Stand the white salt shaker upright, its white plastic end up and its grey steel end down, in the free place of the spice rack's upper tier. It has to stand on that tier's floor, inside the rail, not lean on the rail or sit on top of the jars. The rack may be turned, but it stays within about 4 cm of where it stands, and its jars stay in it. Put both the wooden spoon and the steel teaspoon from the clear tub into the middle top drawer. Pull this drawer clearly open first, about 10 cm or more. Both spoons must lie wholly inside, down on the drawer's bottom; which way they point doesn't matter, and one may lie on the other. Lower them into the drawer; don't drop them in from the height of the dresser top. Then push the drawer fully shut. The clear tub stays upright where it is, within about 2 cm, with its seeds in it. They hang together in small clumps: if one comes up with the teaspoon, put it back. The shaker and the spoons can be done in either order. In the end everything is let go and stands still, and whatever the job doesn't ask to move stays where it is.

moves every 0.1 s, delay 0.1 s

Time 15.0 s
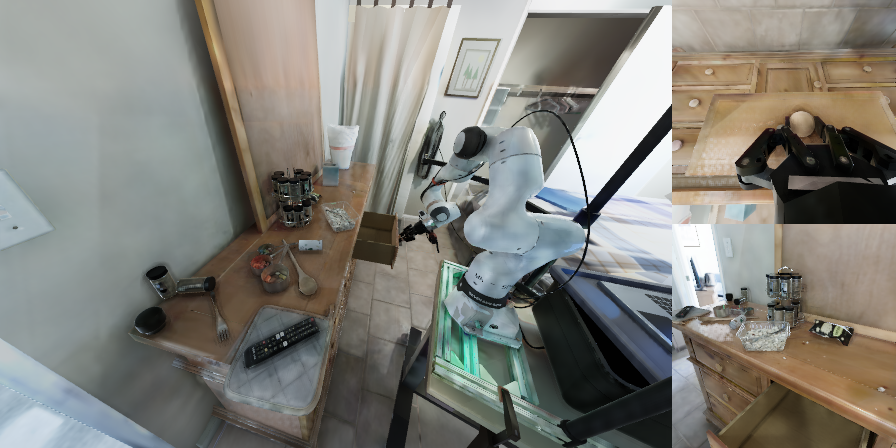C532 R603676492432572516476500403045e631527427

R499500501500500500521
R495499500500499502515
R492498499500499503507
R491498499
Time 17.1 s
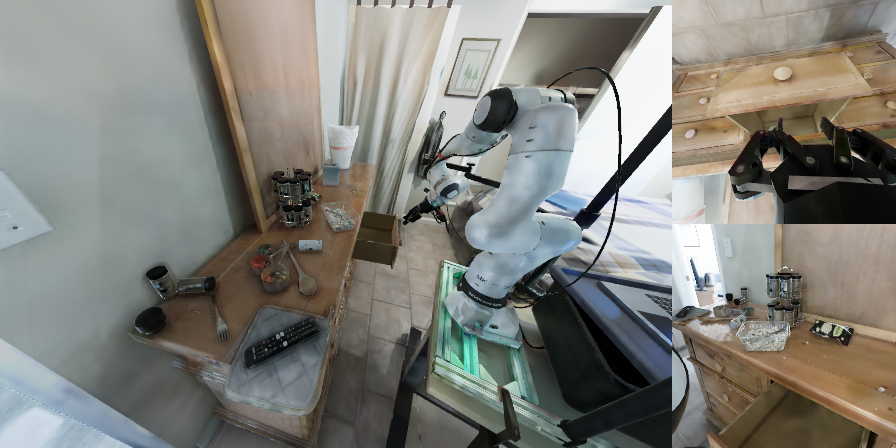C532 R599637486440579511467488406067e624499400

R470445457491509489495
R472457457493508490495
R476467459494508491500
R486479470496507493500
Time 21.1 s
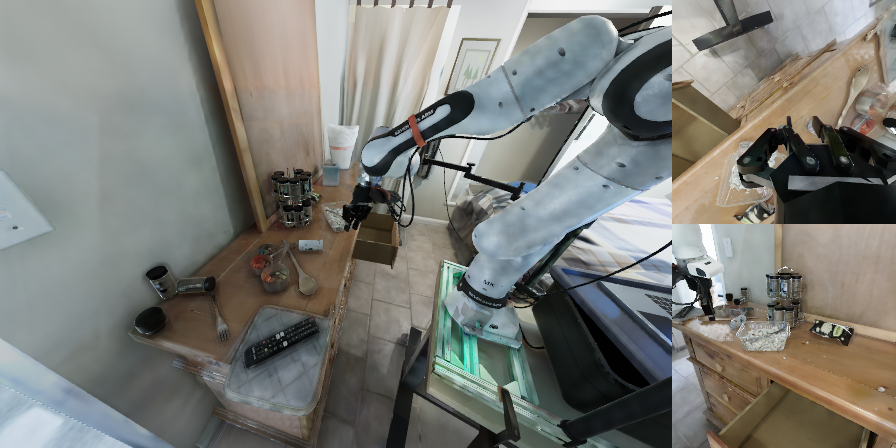C532 R516603401477596485427473437041e614487343

R467496482497504496500
R466498481496505495500
R461499477496505495500
R467498483497504496500
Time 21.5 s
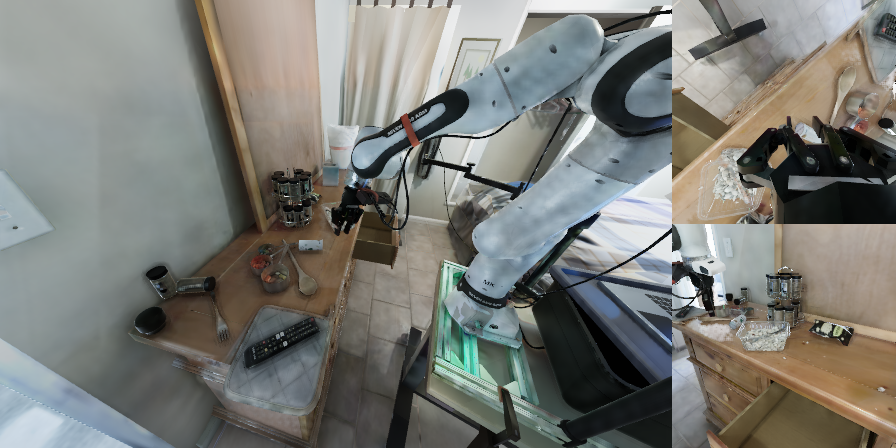C532 R508603394480596482425474440041e611487348

R465500483497505497495
R463503484497505497495
R458505482496506496500
R463504488497505498500
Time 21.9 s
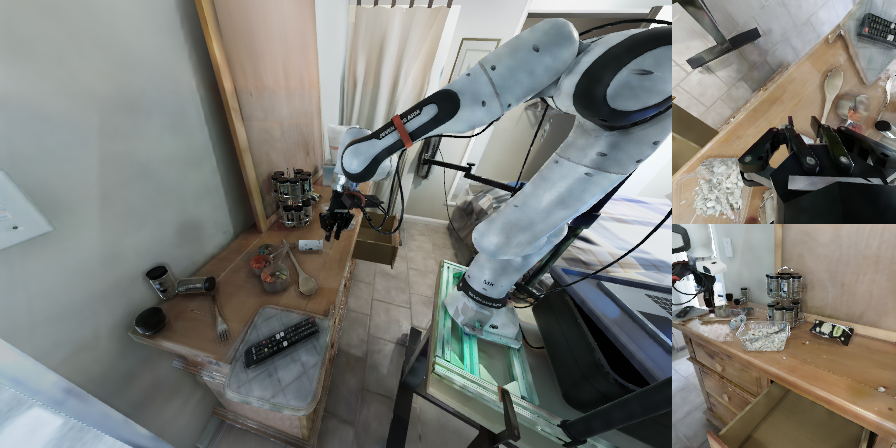C532 R500604386485597480422475443036e607487355

R459506488497505499500
R457508488497505499500
R454510485497505499500
R458508486497505500500
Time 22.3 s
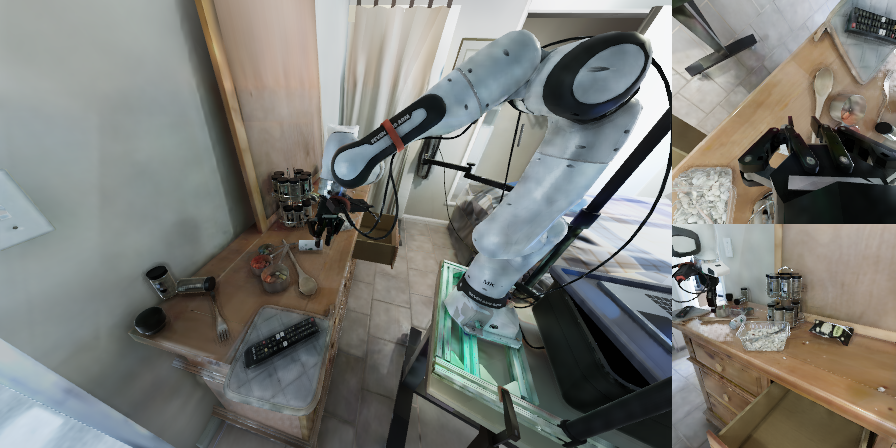C532 R491607381487597477420477445036e602489366

R460507486497505500500
R464506489497505500500
R467505492498505500500
R470504495499504500500
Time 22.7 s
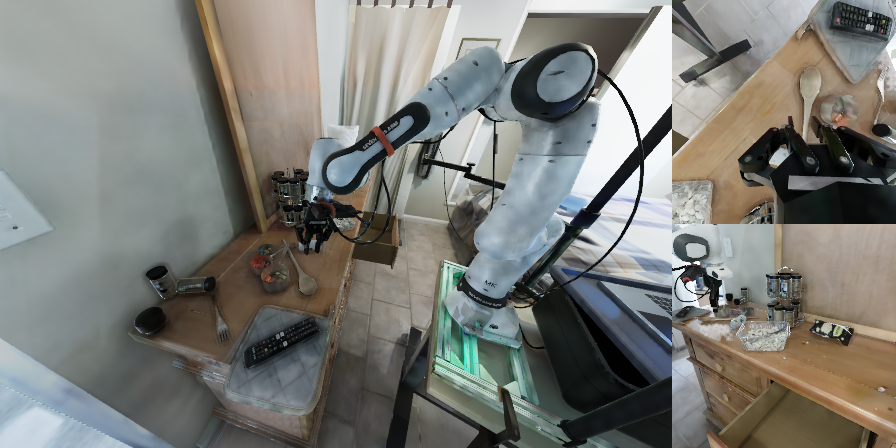C532 R484610375489596474418476448036e596493376

R474503497500504500500
R477502499500504501500
R480501500501504501500
R481500501501504501500
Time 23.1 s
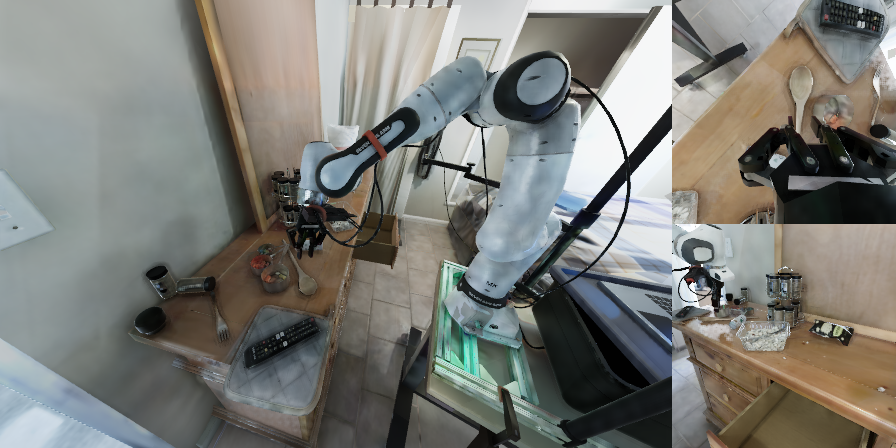C532 R479612373489595471417475449036e593495380

R481500501502504501500
R481500501502503501500
R484499503502503501500
R486498504502503501500
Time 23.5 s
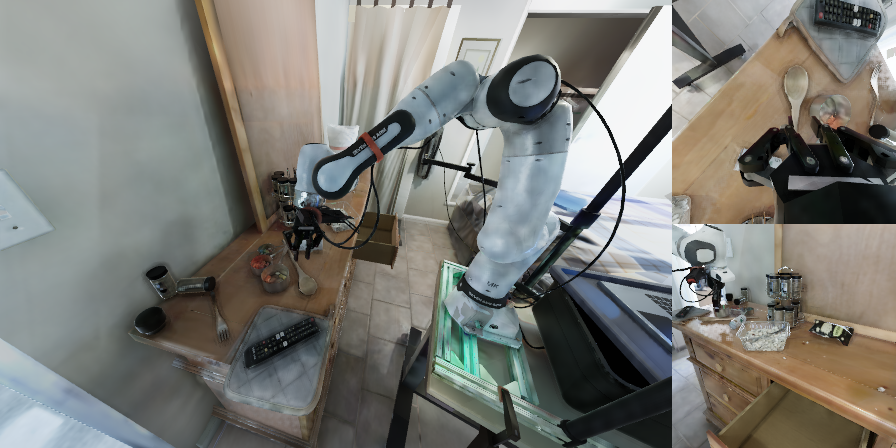C532 R477613371489595471417475450036e591496381

R488498506502503501500
R490497507502503501500
R491497507502503501500
R491497506503503501500
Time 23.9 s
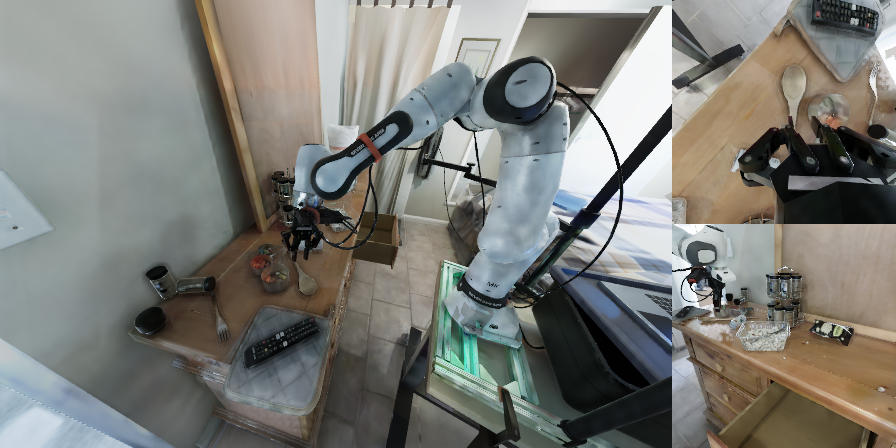C532 R476613371489595471417475450036e590497382

R492498505502502501500
R494499502
R497500501
hold
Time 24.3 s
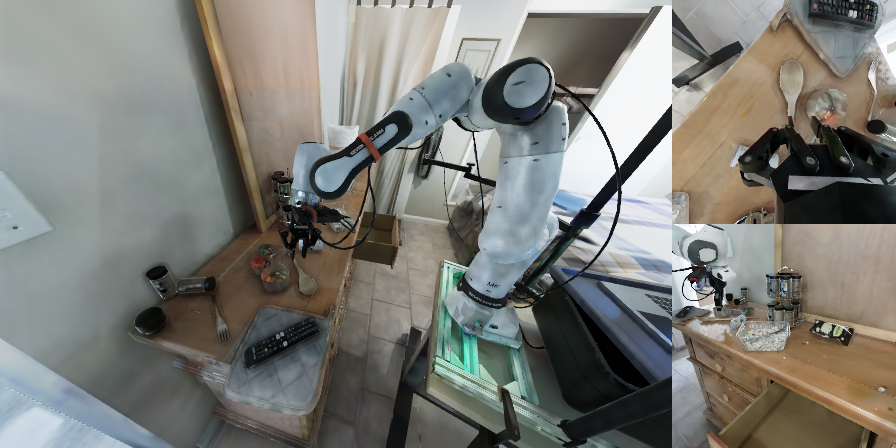C532 R474612372488595473416476452036e589497382

hold
hold
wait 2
R502511498500501500500
R502522495
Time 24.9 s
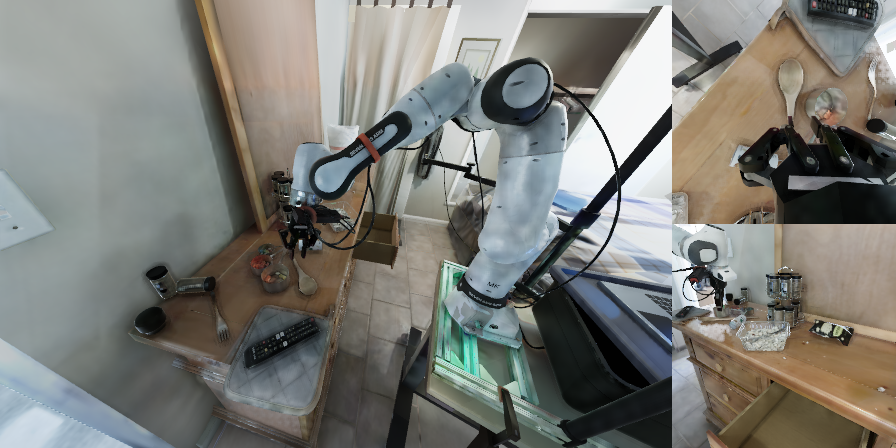C532 R474612372488595473416475452036e589498383

R503531494
R504535494
R503529496
R503522498
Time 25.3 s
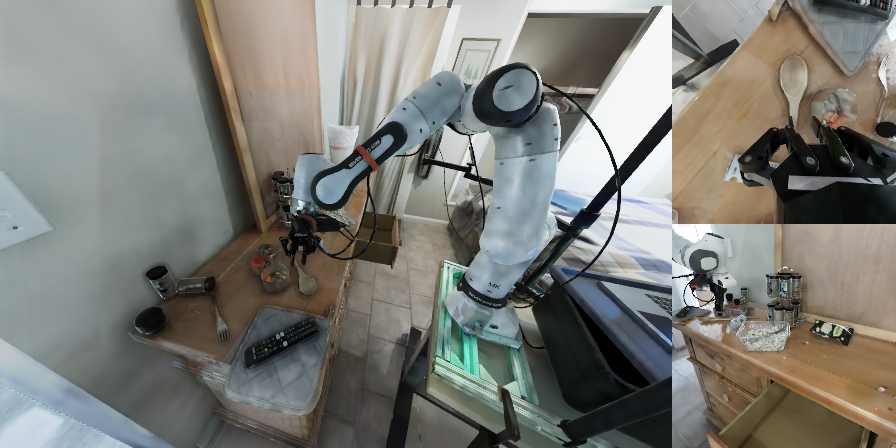C532 R474620371487595473416475452036e586500384

R502515500
R502511500
R502508500
R503506499
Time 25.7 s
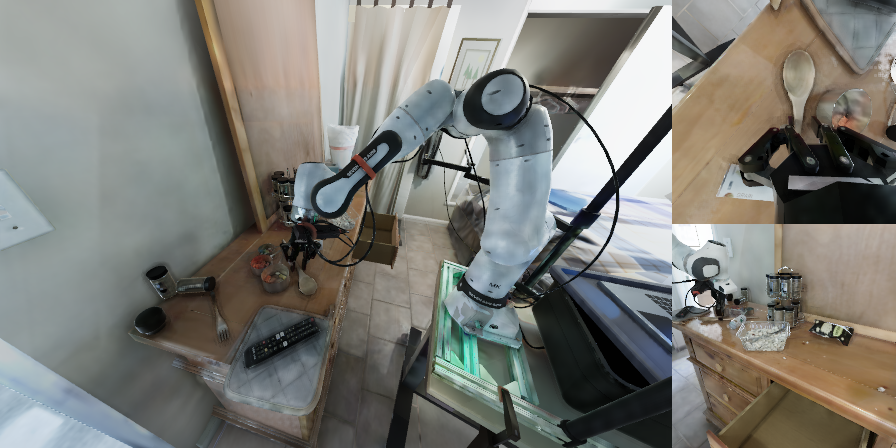C532 R474625371487595472416475453036e584502386

R503504499
R503502500
R503502500
R503501500
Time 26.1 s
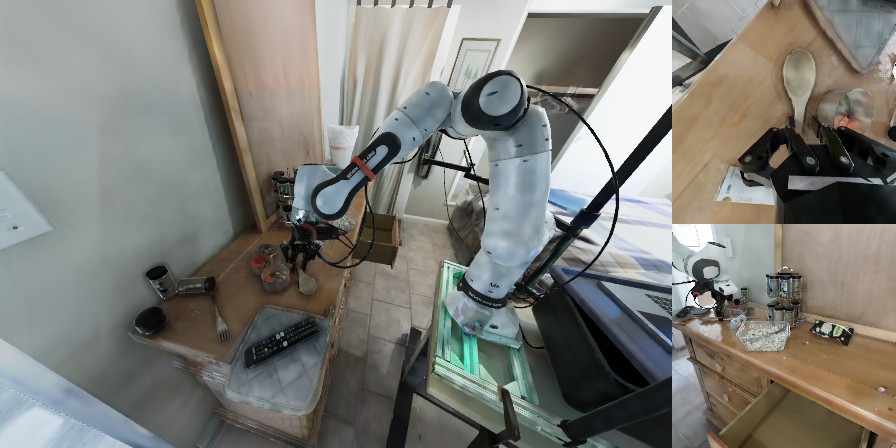C532 R474626371487595472416475453036e584502386

R503501500501501499464
R503501500501501499464
R503501500501500499467
R503501500501500500476
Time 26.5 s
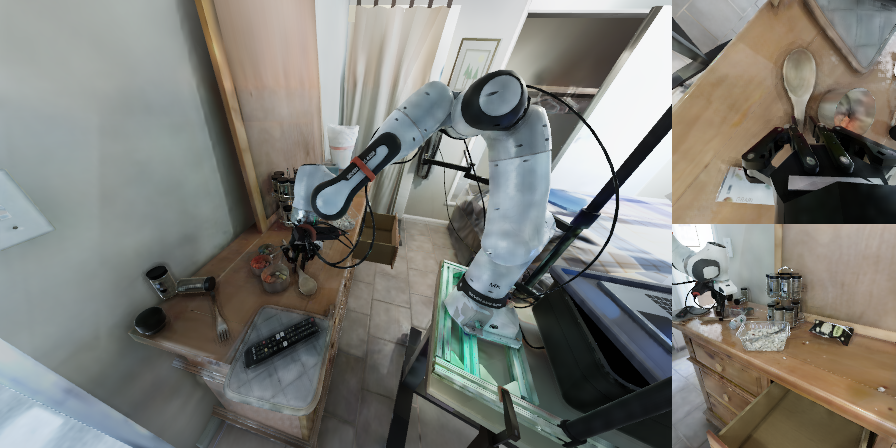C532 R474626371488595473415476453016e583502386

R503497500501500500484
R503497500501500500485
R503497500501500500485
R503497500
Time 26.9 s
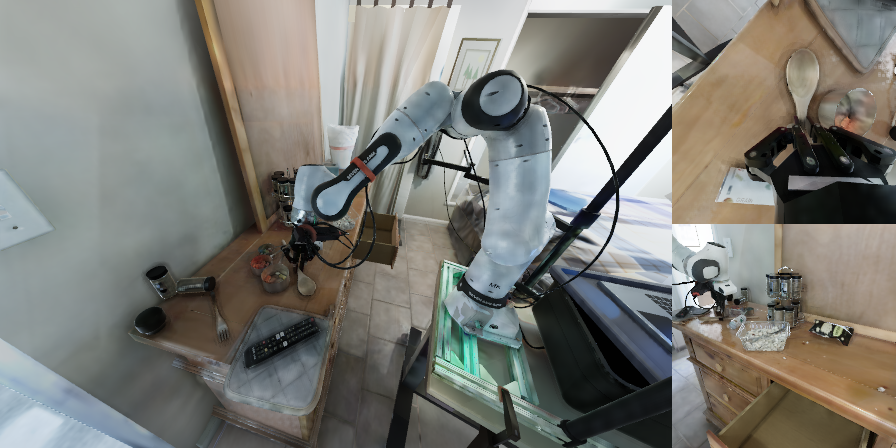C532 R474626371487595473415475453016e584502386

R503497500
R503497500
R503497500
R503497501
R502497501
R505494494499500499490
R508491488
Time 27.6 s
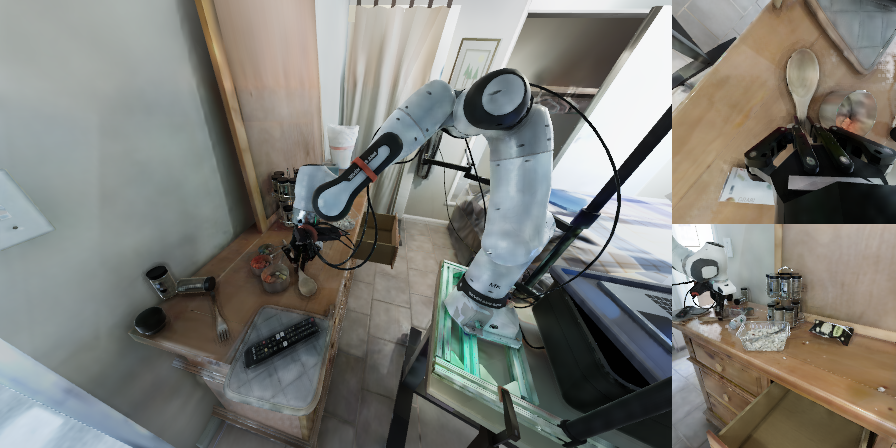C532 R475626371488596474415476453016e584501385

R513489477497500498490
R517487468495500498490
R521486462494500497490
R524484460493500496490
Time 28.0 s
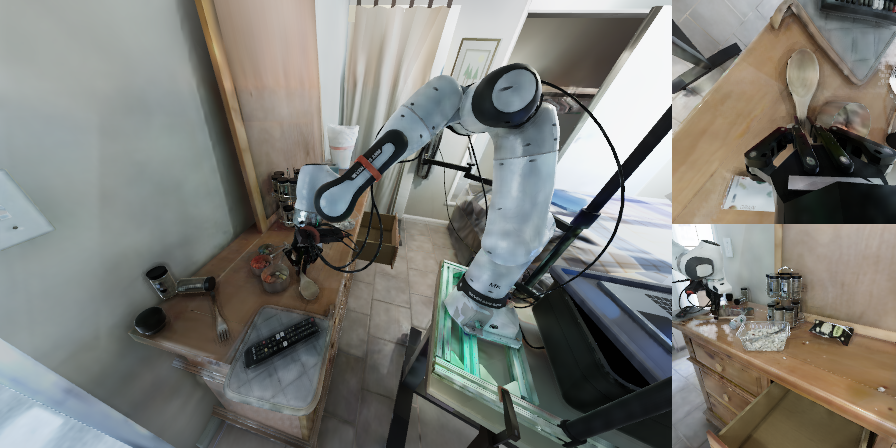C532 R478624365488595472415476454016e586499382

R526482460492499496490
R527480461492499495490
R520484473494498497490
R521477476496498498490
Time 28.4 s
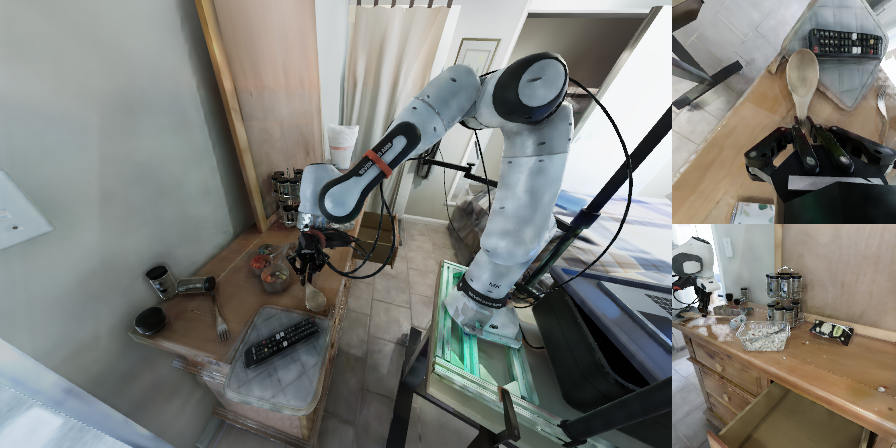C532 R485620351492594466413477457016e591495376

R524468476497497499490
R528451480501497501490
R531437486507497504490
R525449495508497504490
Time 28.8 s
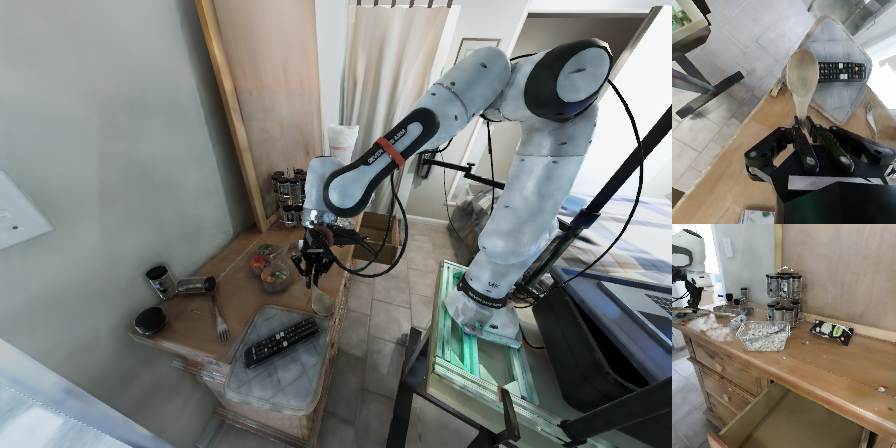C532 R490610344492592463413475457016e598491364

R519467500508497503490
R513485501505497501490
R508495500
R503499498497497500490
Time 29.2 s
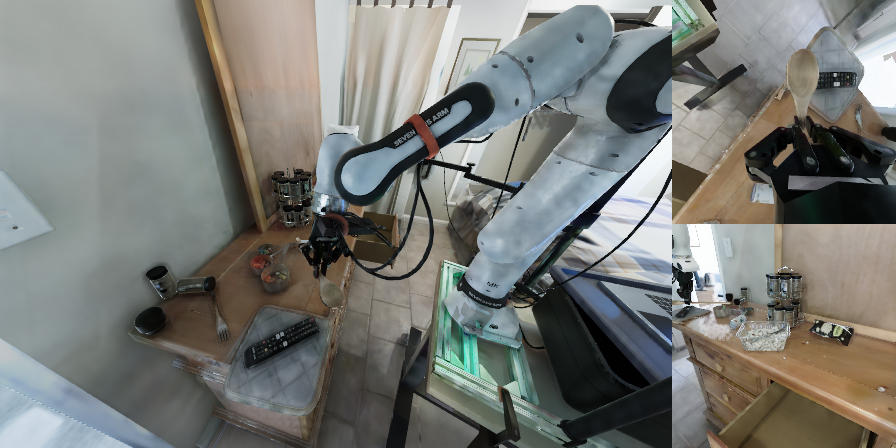C532 R495602345489596473413478455016e608487348

R499498496496497500490
R497498496496497500490
R497497495497498500490
R496496493
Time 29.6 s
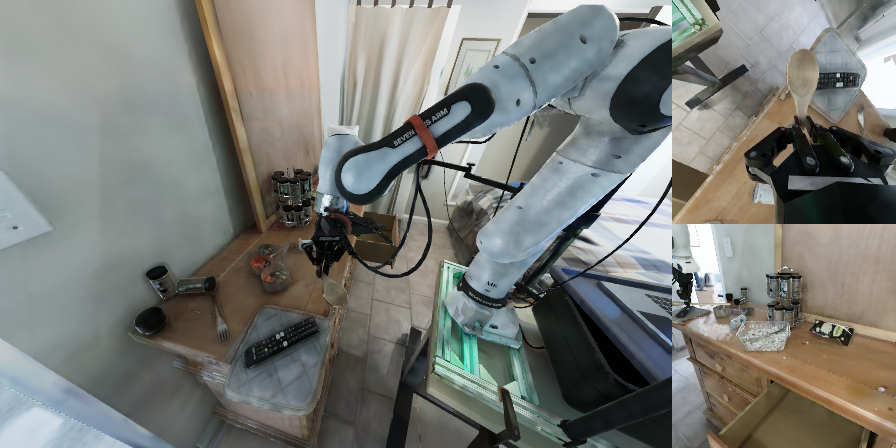C532 R496602346490595470414477454016e609487347

R496496494
R496497497
R498499499
hold
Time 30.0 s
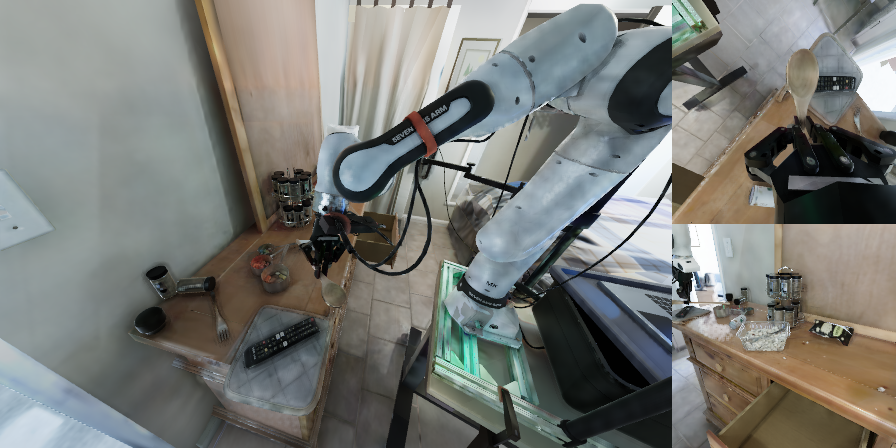C532 R495601344490595469415476454016e608488347

hold
hold
hold
hold
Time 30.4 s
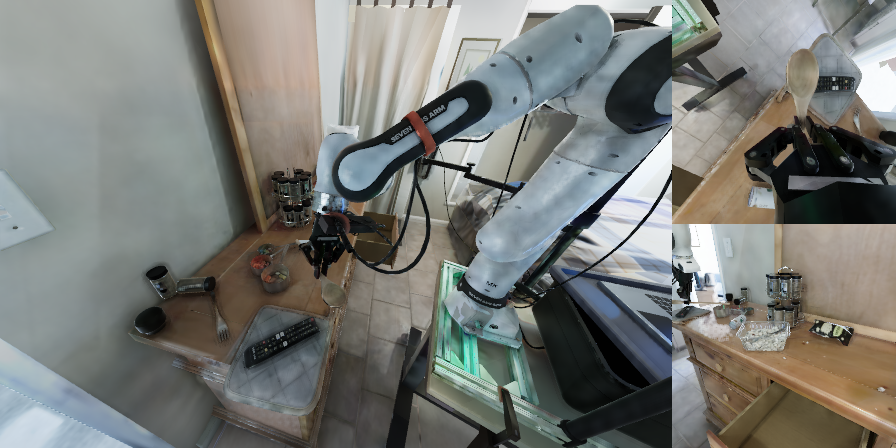C532 R495602344490594468415476454016e608487348

hold
R509500513501504499490
R517499526502507498490
R526499537502510498490
R525499533503509498490
R528498534504509498490
R530498535504509498490
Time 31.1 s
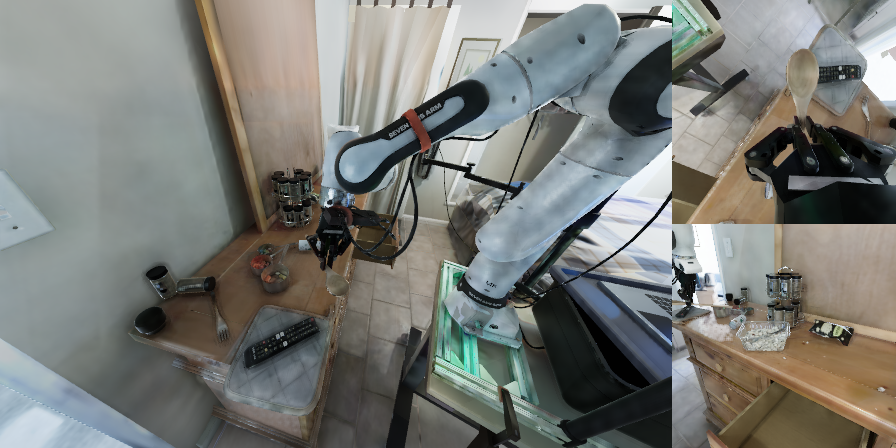C532 R500601354490594468410478462016e611488345

R533498539504510498490
R529498532504508499490
R530498533504509499490
R531498534504510499490
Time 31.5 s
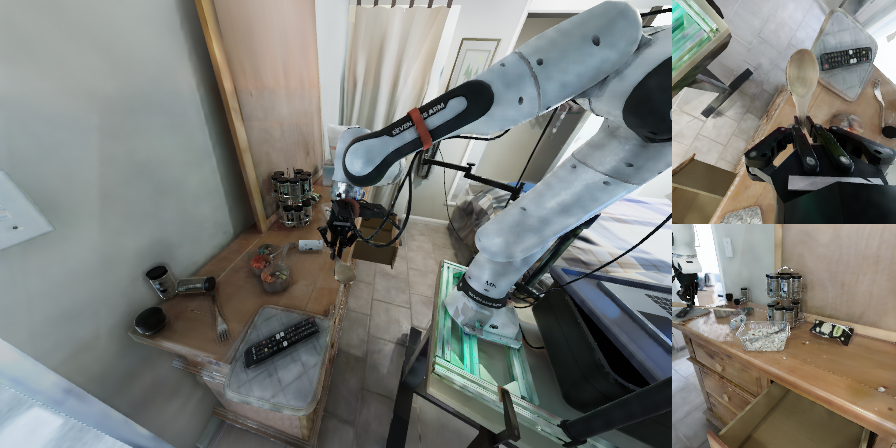C532 R506601364490595471406481471016e614488340

R534498539504511498490
R528499531503509498490
R529499532503509498490
R530499533503509498490
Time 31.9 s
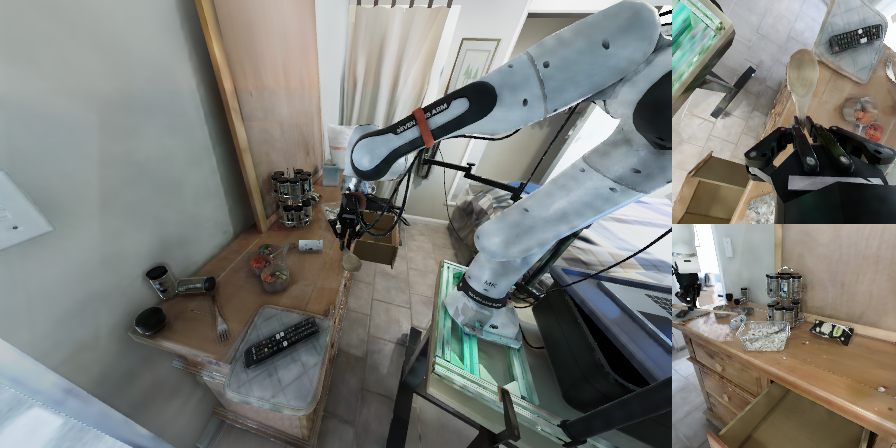C532 R513600373489596473404483479016e616489336

R533499538503510498490
R529499531503508498490
R530499532503508498490
R531499534503509497490
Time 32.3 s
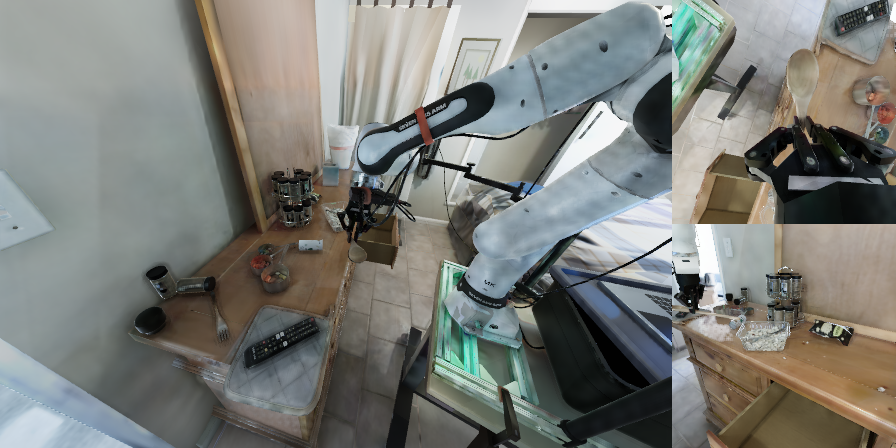C532 R520600383488596475402485489016e617489334

R535499538504510496490
R530499531503508497490
R530500532503508497490
R531501534503509496490
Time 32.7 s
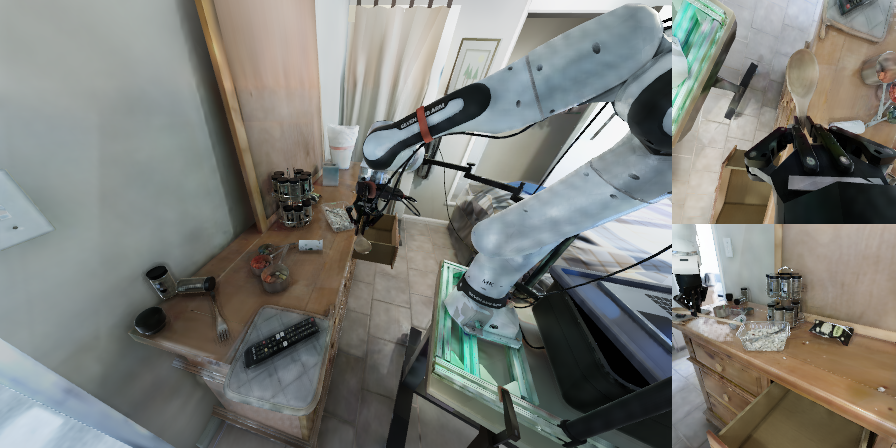C532 R526599393487596477401486498016e616489333

R534502539503510496490
R528502531503508496490
R528503532503509496490
R528504533503509496490
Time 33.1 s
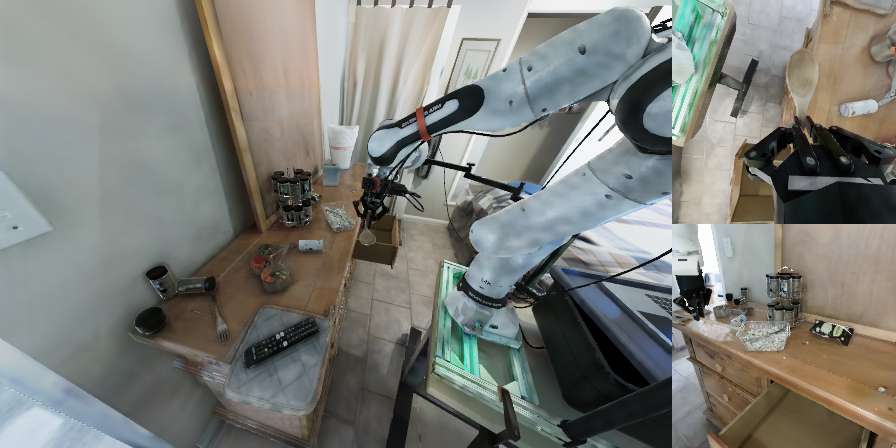C532 R533600404487597479401488506016e615489334

R530505538502510496490
R525505531502508497490
R523507533502508497490
R522509536502508497490
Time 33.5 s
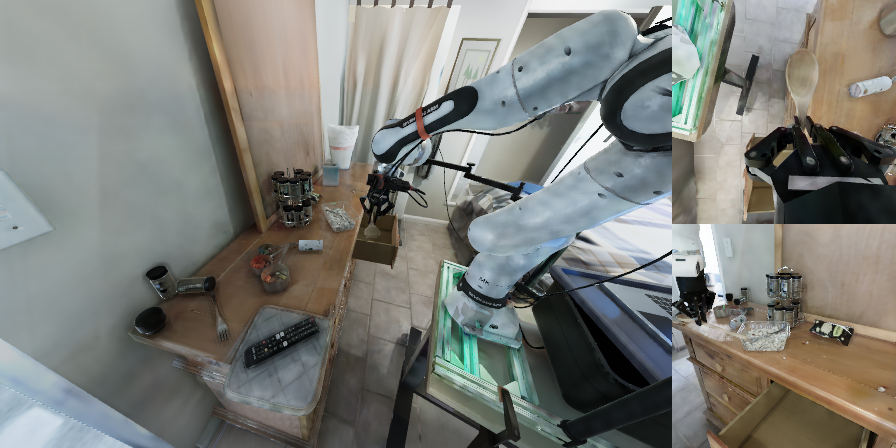C532 R541600414488598481401491514016e613489336

R522510542502509496490
R516509535502508497490
R514510537501508498490
R514511540501508498490
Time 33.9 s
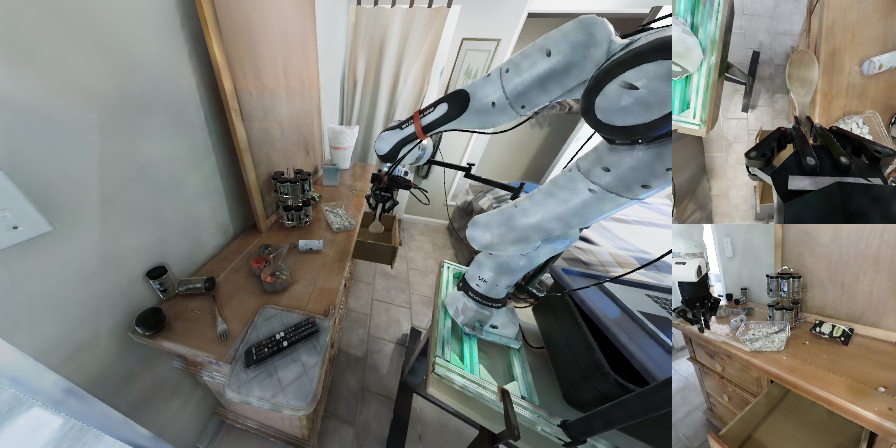C532 R547602423489598483403493522016e612488341

R516512545502509498490
R512510537502507498490
R512512538501507498490
R512514540501507498490
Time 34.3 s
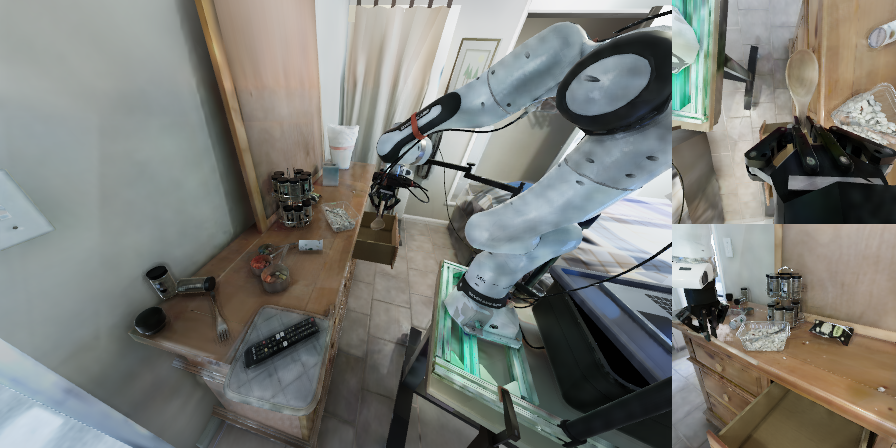C532 R552604434490598484404495528016e611487349

R513515545502508498490
R510514537501506499490
R509515538501506499490
R510515541501507498490
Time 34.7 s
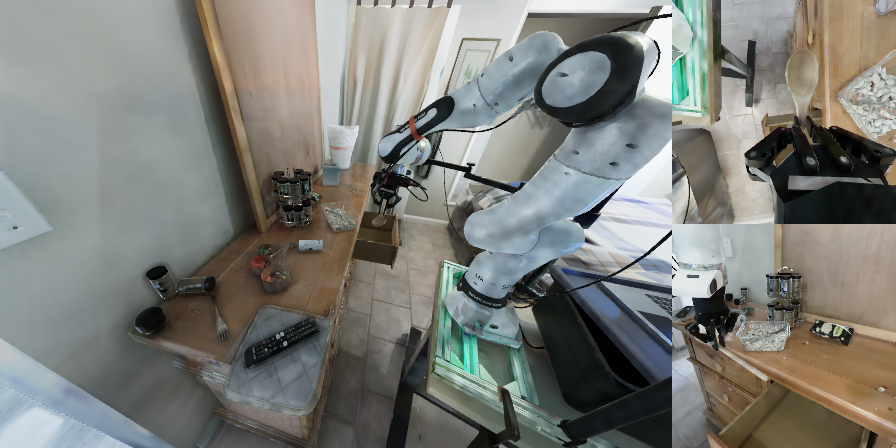C532 R557608445491598486406496534016e611487359

R512516545502507498490
R508514537501506499490
R509516538501506499490
R510517541501507499490
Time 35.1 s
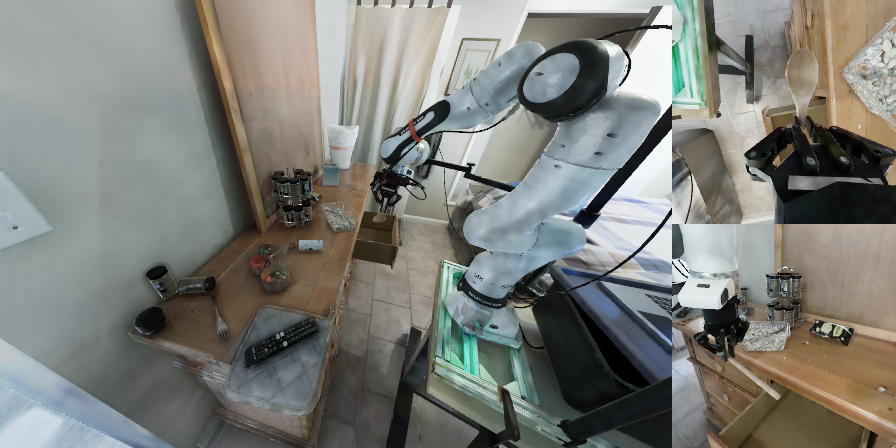C532 R561611456491599487408497540016e613488370

R511518546502507498490
R508516537502506499490
R508517538501506499490
R508518540501507499490
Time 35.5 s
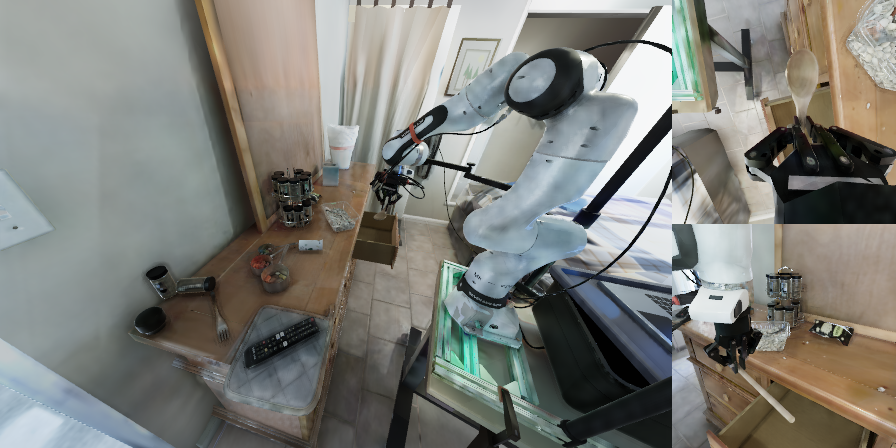C532 R565614466492599488411499545016e616490380

R510519545502507498490
R507517537502506499490
R506524535501506499490
R506529535501506499490
